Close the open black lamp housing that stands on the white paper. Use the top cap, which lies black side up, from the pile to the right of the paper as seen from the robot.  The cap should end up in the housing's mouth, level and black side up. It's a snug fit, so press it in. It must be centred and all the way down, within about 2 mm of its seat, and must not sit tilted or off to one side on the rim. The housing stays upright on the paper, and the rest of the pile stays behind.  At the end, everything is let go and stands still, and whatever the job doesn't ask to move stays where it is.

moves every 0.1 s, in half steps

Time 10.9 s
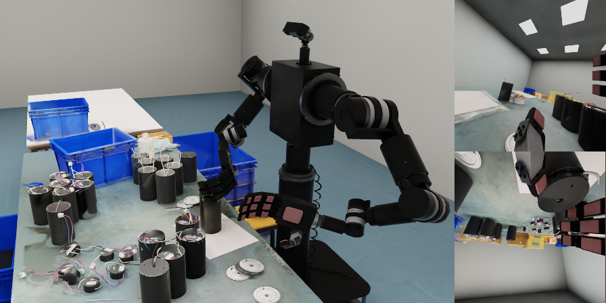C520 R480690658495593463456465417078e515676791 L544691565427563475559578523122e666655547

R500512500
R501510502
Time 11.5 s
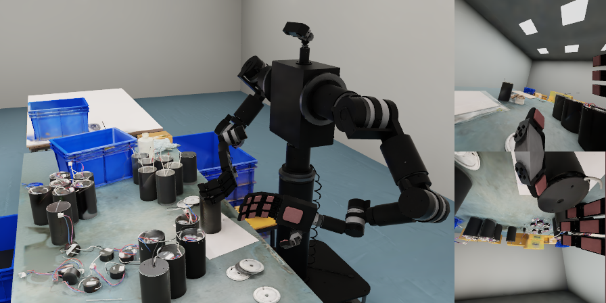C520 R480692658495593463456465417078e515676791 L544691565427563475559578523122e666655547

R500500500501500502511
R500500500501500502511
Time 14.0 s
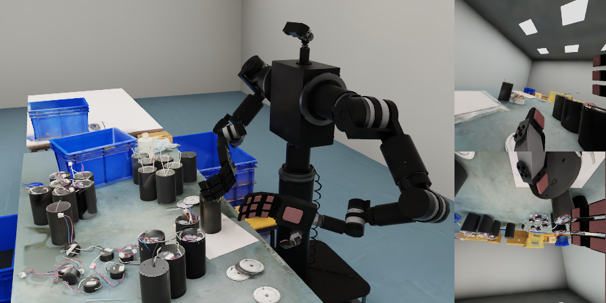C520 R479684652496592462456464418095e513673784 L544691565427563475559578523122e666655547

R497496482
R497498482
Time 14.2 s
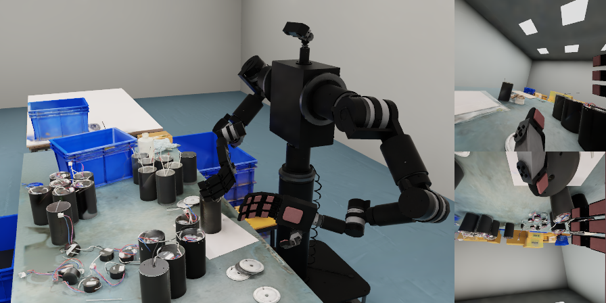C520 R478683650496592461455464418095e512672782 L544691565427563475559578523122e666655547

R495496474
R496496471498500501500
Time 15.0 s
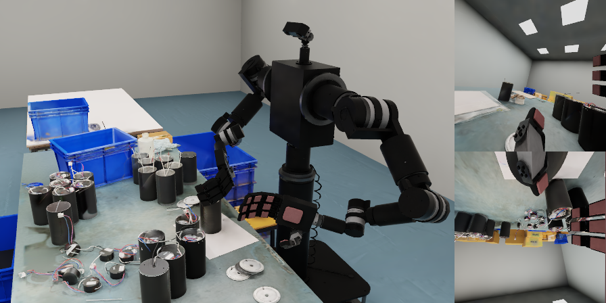C520 R476684641496591459455462419095e511669776 L544691565427563475559578523122e666655547

R497514482
R498514490
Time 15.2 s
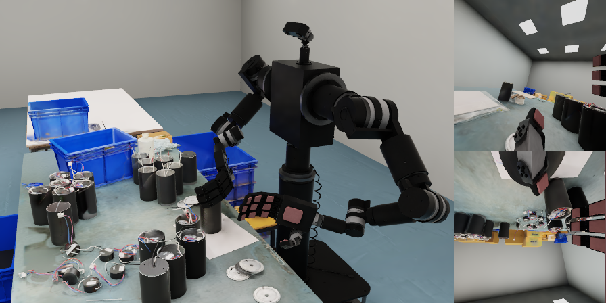C520 R476685639497591458455461420095e510668775 L544691565427563475559578523122e666655547

R501510497
R500510500
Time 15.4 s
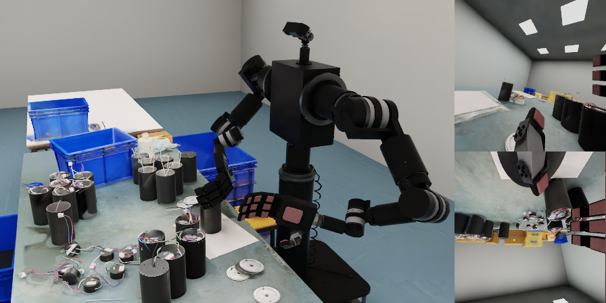C520 R476686638497591458455461420095e510668775 L544691565427563475559578523122e666655547

R500510500
R500508500
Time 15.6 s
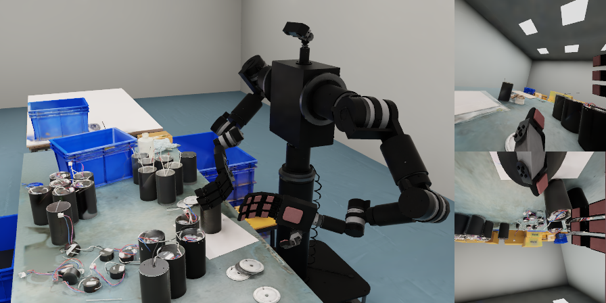C520 R476687638497591458455461420095e510668775 L544691565427563475559578523122e666655547

R500508500
R500506500
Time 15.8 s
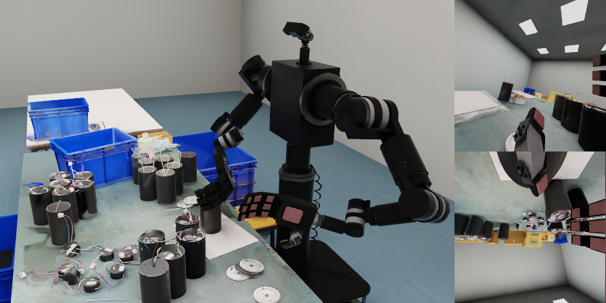C520 R476688638497591458455461420095e510668775 L544691565427563475559578523122e666655547

R500504500
R500492504
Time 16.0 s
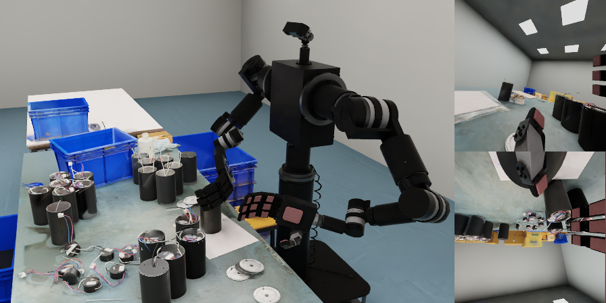C520 R476688638497591458455461420095e510668775 L544691565427563475559578523122e666655547

R501482508
R495462539498500501513
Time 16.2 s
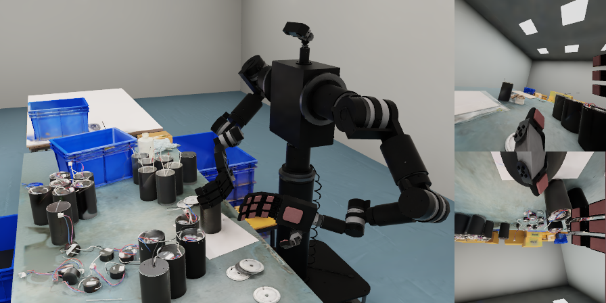C520 R476685641497591458455461420100e510669777 L544691565427563475559578523122e666655547

R488446568498500501513
R479440577500500500513
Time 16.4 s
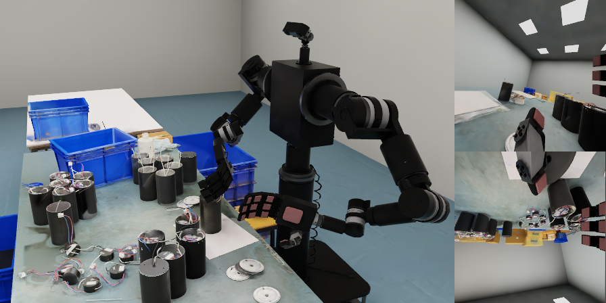C520 R475679648497590457455461420111e509671783 L544691565427563475559578523122e666655547

R478436579500500500510
R487462545
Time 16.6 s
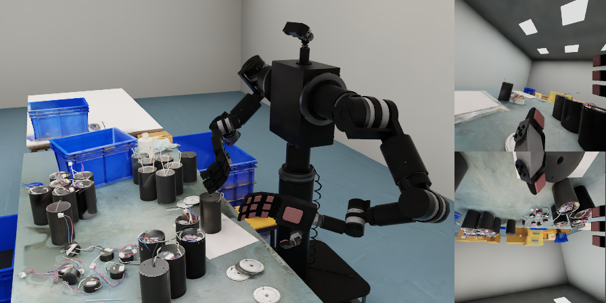C520 R473673656497590457455461420117e507671787 L544691565427563475559578523122e666655547

R495492509
hold
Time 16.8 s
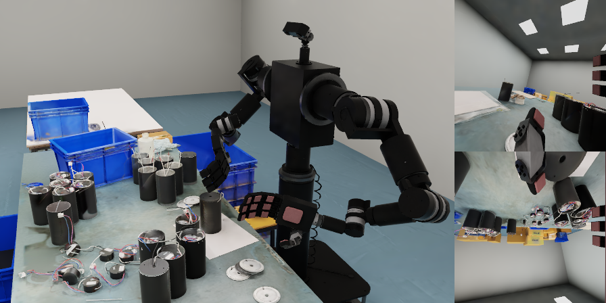C520 R473672656497590457455461420117e506671788 L544691565427563475559578523122e666655547

hold
hold
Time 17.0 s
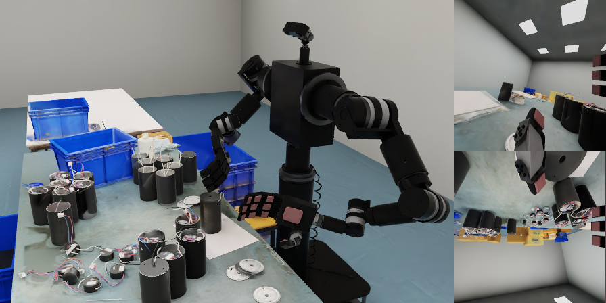C520 R473672656497590457455461420117e506671788 L544691565427563475559578523122e666655547

hold
hold
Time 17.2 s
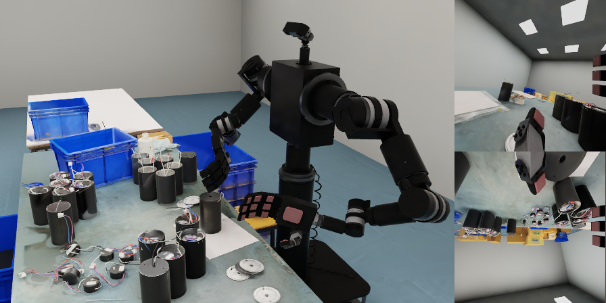C520 R473672656497590457455461420117e506671788 L544691565427563475559578523122e666655547

hold
hold
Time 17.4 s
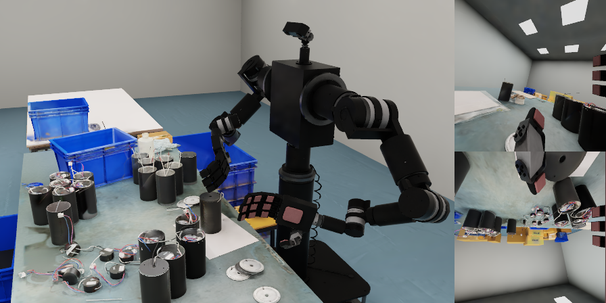C520 R473672656497590457455461420117e506671788 L544691565427563475559578523122e666655547

hold
hold
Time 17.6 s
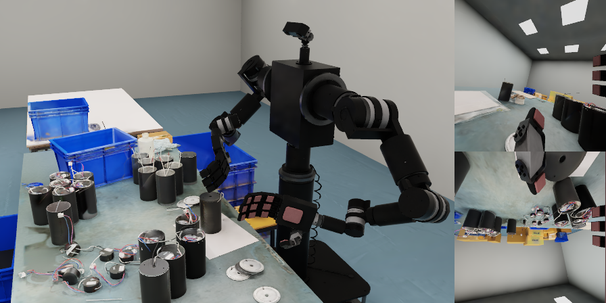C520 R473672656497590457455461420117e506671788 L544691565427563475559578523122e666655547

hold
hold
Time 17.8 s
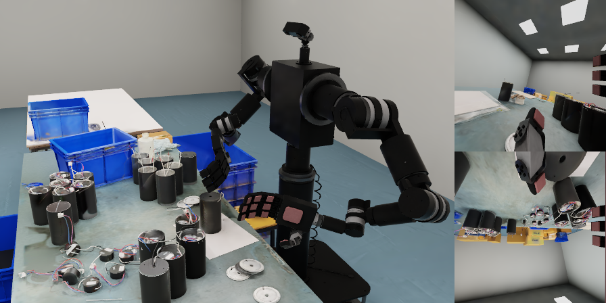C520 R473672656497590457455461420117e506671788 L544691565427563475559578523122e666655547

done
